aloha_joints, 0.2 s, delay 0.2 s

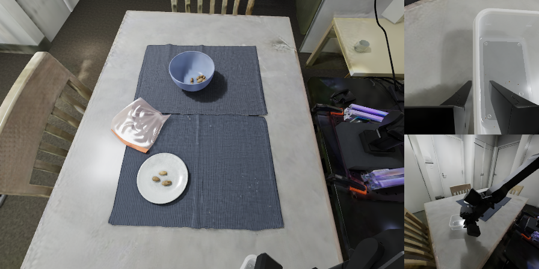R joints 51 121 75 -10 0 -9, 321 388 42, 36 43 -83, 84 -53 8, 19. Camera 478 250 527, 3 -44 -90, -100 -7 0
[0.882, 2.110, 1.310, -0.176, 0.002, -0.151, 0.22]

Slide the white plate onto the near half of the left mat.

[0.895, 2.001, 1.279, -0.234, 0.054, -0.068, 0.23]
